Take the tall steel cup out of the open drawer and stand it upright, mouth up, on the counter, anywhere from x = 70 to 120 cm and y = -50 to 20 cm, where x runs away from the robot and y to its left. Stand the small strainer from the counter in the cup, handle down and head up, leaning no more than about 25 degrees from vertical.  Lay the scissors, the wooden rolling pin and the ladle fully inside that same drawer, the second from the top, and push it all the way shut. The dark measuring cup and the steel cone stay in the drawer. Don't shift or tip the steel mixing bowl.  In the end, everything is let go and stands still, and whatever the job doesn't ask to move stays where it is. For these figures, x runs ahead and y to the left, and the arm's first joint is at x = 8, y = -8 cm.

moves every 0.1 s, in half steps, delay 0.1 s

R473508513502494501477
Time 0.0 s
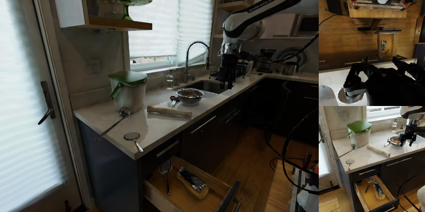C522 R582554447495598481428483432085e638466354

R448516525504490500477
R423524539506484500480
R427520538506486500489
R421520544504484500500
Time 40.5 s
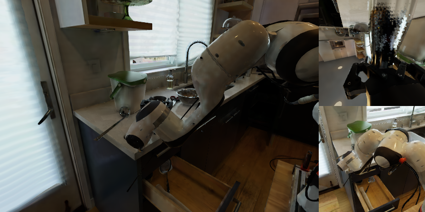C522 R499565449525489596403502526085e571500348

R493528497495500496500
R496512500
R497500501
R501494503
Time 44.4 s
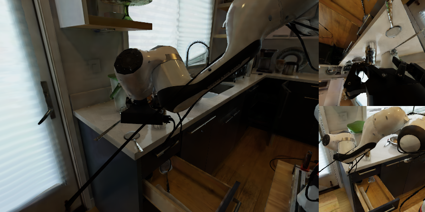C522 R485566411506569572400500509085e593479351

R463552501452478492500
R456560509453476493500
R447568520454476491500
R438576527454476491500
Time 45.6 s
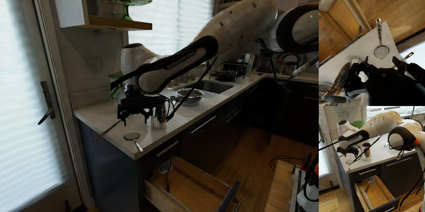C522 R470587415496598518403500476085e583491367

R477542510480492490500
R478540507480494490500
R479540509482494491500
R481540510482494491500
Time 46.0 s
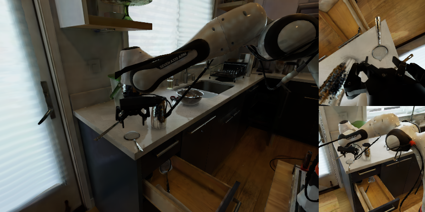C522 R467590416496599510404499471085e580495371

R484540509482494491500
R484540509481494493500
R486534508485496494500
R491530507490498494500
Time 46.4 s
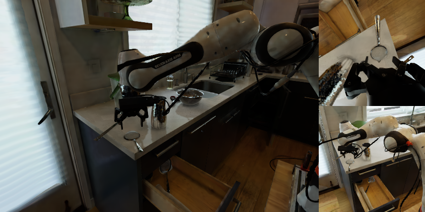C522 R466593417497600504405499468085e578499374

R494526504492500493500
R497522501492500493500
R498520499492500493500
R500522500494500493500
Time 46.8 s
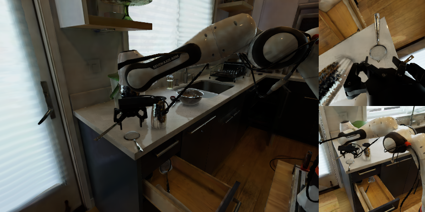C522 R465594418498600502405498468085e577502375

R497518503495500496500
R493510506
R493500506
R494492504
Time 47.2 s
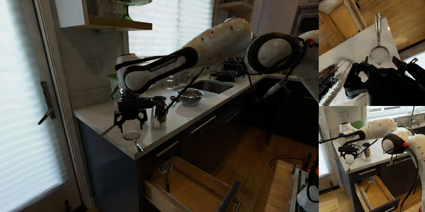C522 R465597418500600500405500468085e575505376

R497490501
R501492498
R503496497
R503500497
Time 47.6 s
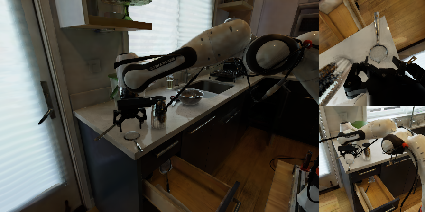C522 R464596418500600500405500468085e574506376

R503500497
R505500498
R505500498
R505500498
R505500498
R505500498
R505500498
R505500498
R503498499
R502496501
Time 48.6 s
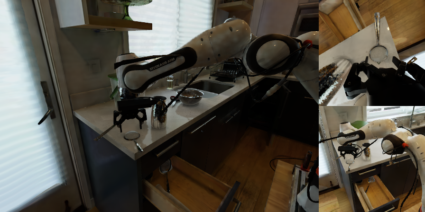C522 R464597418500600499405500468085e574505376

R502496501
hold
hold
hold
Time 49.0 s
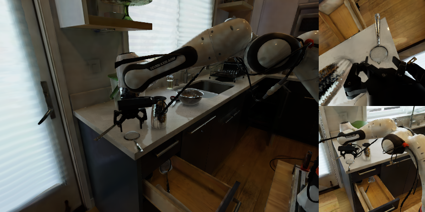C522 R465596418500600499405500467085e575505376

R497502503
R497502503
R497502503
R497520501502504501500
R498536499
R498544499502506501500
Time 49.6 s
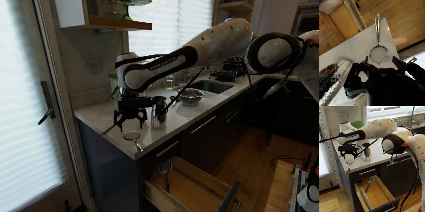C522 R465597417500600499405500467085e575505376

R498546499502506501500
R496542500502506501500
R493538502
R490532503
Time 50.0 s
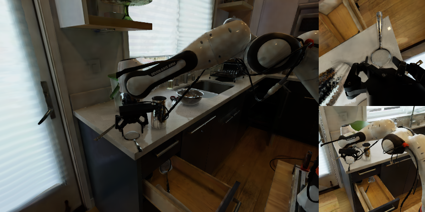C522 R466602417500600499405500468085e575505376

R488526504
R488522504
R488522504
R490520503
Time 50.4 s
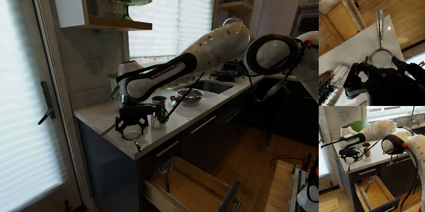C522 R466604417500600499405500469085e575505376

R490520503
R490516505
R490516505
R490516503
R490516503
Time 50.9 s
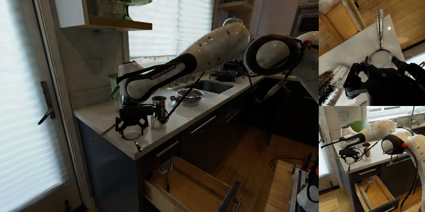C522 R466605417500600500405500469085e574505376

R490516503
R490516503
R490516503500502500460
R493516502500500500460
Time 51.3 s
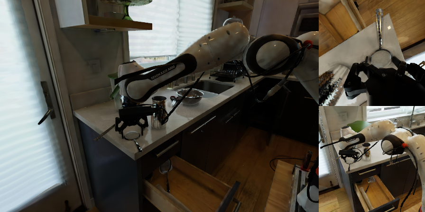C522 R466604417500600500405500470084e574506376

R493518502500500500460
R494522500498500499460
R494522498498500499460
R494522498498500499460
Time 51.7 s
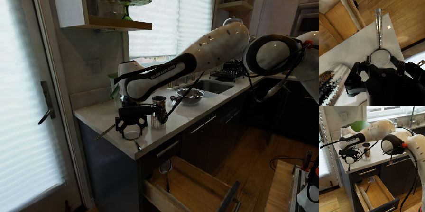C522 R466604417500600501405500470078e574505376

R494522498
R494522498
R494522498
R494522498
R497502497
R498484495
R507450488
R517414479
R517416479
R522422483
R525440486
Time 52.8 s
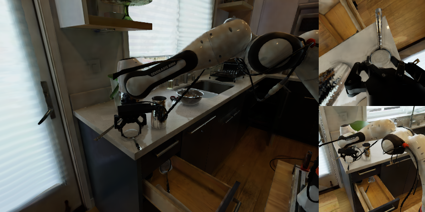C522 R464600416498600501405499470078e575504375

R526458489
R528466489
R526468489
R523468492
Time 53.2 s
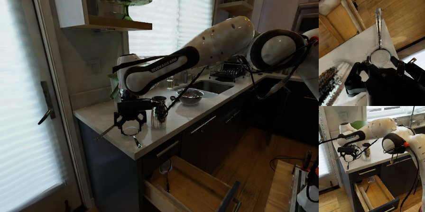C522 R465597416499600501405499470078e576502374

R517474494
R512484496
R506496500
R501506503
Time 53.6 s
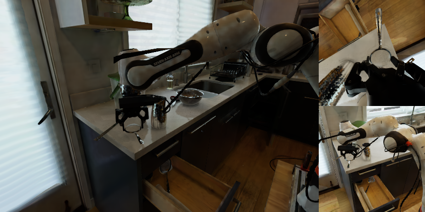C522 R468592414500600500405500470078e578499374

R497508503
R495508502
R491504501
R491502501
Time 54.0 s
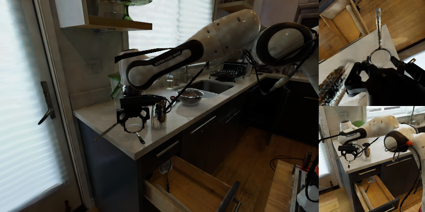C522 R469593414501600500404501470078e578499374

R491502501
R491502501
R491502501
R491502501
R491502501
R491502501
R490502503
R490500503
R493500502
R497500501
hold
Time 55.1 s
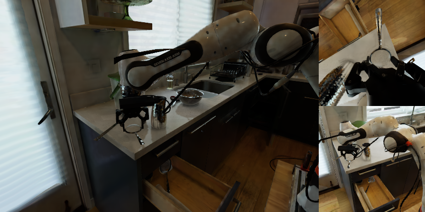C522 R468593415500600500405500470078e578499374

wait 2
R512454507514508501490
R525408512527516502490
R540364518540524503490
R558338516549528502490
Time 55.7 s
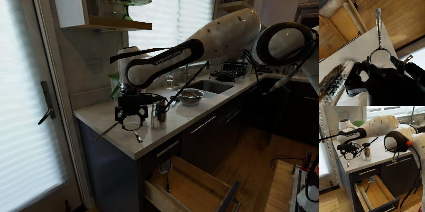C522 R466588416498600505404499474078e579497372

R572332513551530502490
R584336511549532500490
R593346519548534499490
R596354529548534497490
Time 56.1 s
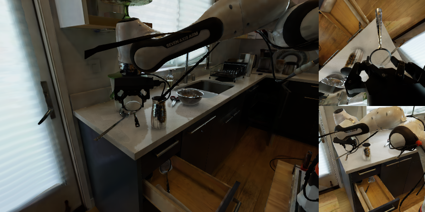C522 R469563419496596529401500487078e586487364

R597368544548536499490
R595376554549536500490
R584406554549532495490
R574432548550528492490
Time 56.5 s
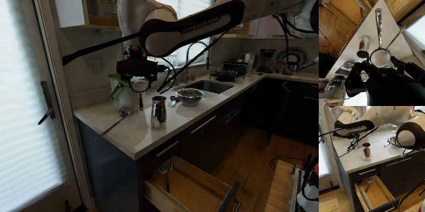C522 R478542425501586551400499502078e593480358

R562454539552526488490
R555464534553524484490
R549468534553524484490
R546468537555524485490
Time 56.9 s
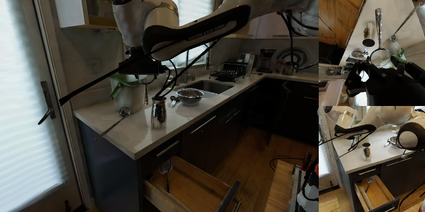C522 R484534431511571570401502514078e593480356

R542468542555524485490
R540466546555522485490
R538464547555522485490
R536462546557522486490
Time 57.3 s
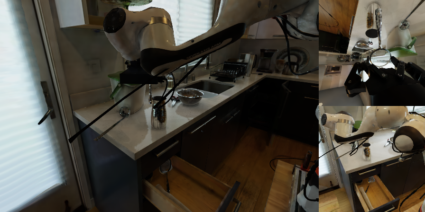C522 R489531436523550583403504524078e589482353

R532462545555522485490
R528464539550520487490
R522466532543518489490
R518466526538514491490
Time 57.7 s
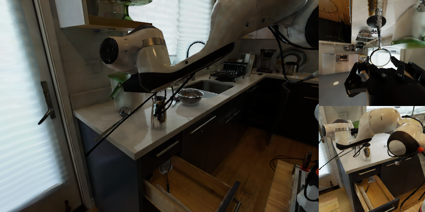C522 R493529442533528590406504534078e584486352

R515466523533512493490
R516466519530510494490
R517466517528510494490
R517468517528510494490
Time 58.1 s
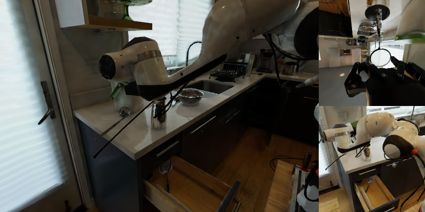C522 R494527446538515591408503538078e580490352

R514470514524510494490
R510474508519508496490
R507474503516506498490
R507474498513504499490
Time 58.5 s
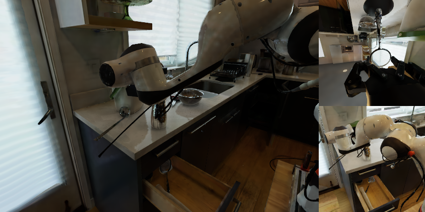C522 R495527448541508591409502541078e578492352

R507474498511504498490
R507474498510504497490
R506480500507502498490
R504488500
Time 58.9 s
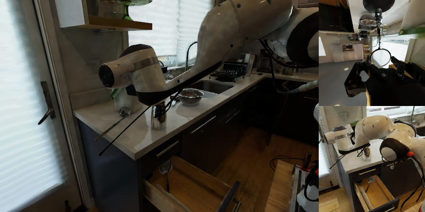C522 R496525448542505591409501542078e578493352

R502496501
hold
hold
hold
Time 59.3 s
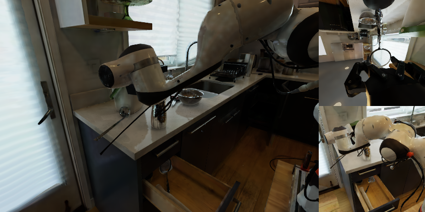C522 R496523448542503590409500542078e577493351

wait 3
R507530498
R512560496
R517586494
R516580493
R516588493
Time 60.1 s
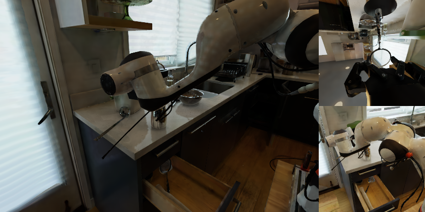C522 R497530447543502590410500543078e576494351

R514590492
R513584494495498502490
R508584495492498503490
R506580496492498503490
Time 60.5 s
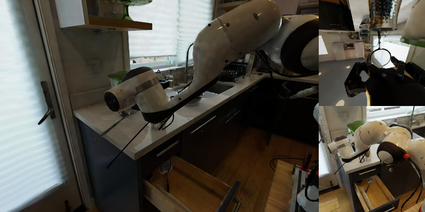C522 R499540447543499590410500543078e574496351

R503574497490498505490
R503562497490498505490
R501554498490498505490
R501548498490498505490
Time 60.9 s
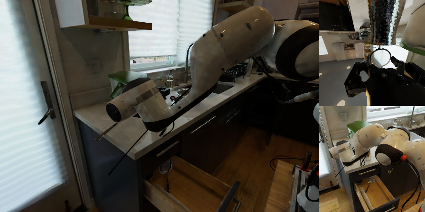C522 R500548447543499590410500543078e572499351

R503546499490498505490
R503540499490498505490
R503538499490498505490
R503540499490498505490
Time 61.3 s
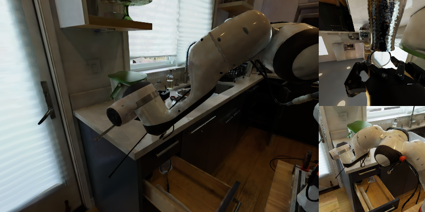C522 R499551447543498590410500543078e571500351

R503542499490498505490
R503542499490498505490
R503538499488498504490
R503532499488498504490
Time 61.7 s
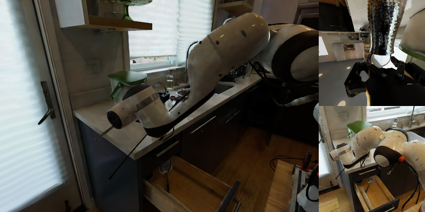C522 R499554447543498590410500543078e571501350

R503528499488498504514
R503524499490498505507
R504524500490500505507
R504520500490500503500
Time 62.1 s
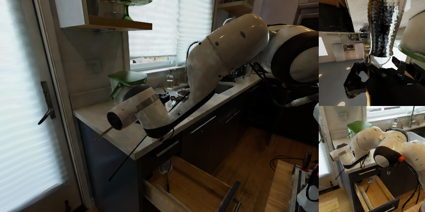C522 R499555446543500590410500543083e571501351

R504512501493500502500
R504504501
hold
R503496499
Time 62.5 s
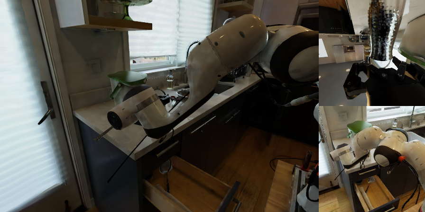C522 R499558447543503590410500543085e571501351

R503496497
hold
hold
hold
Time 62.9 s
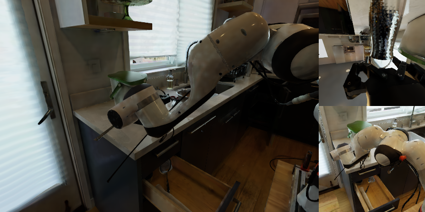C522 R500557446543504590410500543085e571500351

hold
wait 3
R484496475
R473490447
R461486423
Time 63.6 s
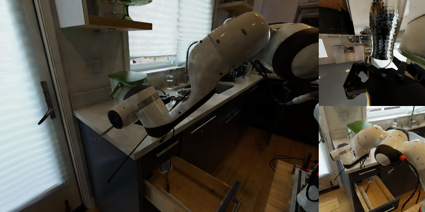C522 R499558445542504591409501542085e572500351

R467482431
R466484427493502502500
R466490427486502503500
R476492446489502502500
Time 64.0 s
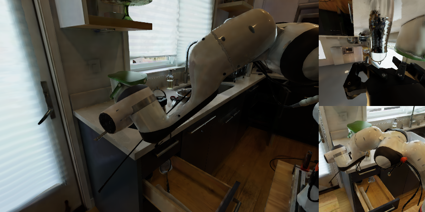C522 R494557435539507592408500539085e571500347

R479494449479500505500
R482500452469498509500
R477508448459494512500
R472510446454490514500
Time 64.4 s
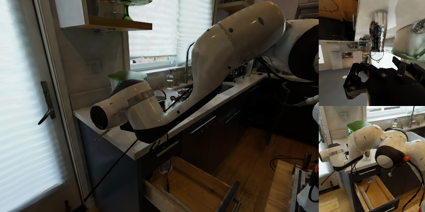C522 R490558426537520591407501538085e573498346

R474512451451490515500
R476516456449488515500
R478520463449488515500
R478522468449488515500
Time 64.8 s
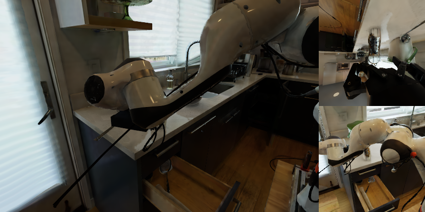C522 R485560417529545584405501532085e578492348

R477524472451488515500
R471526474451488515500
R455534478457490518460
R438540482460492521460
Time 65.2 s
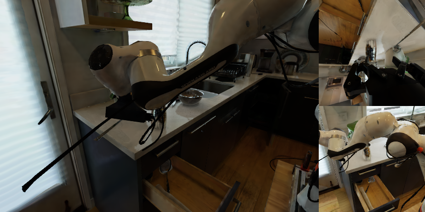C522 R480563412518568571404498526084e582488351

R442538488470494516460
R432540499475496516461
R418542507475496516470
R407548513474498518479
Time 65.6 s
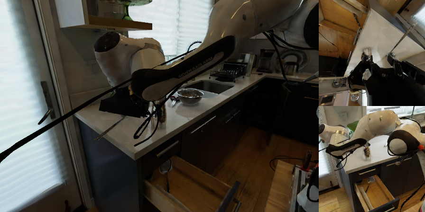C522 R472567410508580559403492524051e583488354

R397552522471498519488
R393556527471498519500
R397554529474498518500
R397554529473496520500
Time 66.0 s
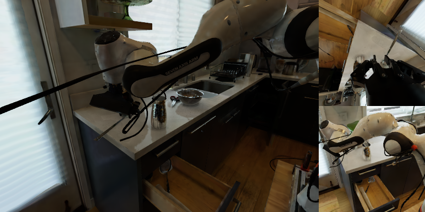C522 R460572411497588547404484524034e579493359

R395558528471496521500
R400556526473496520500
R404564527472496521500
R409570525472496521500
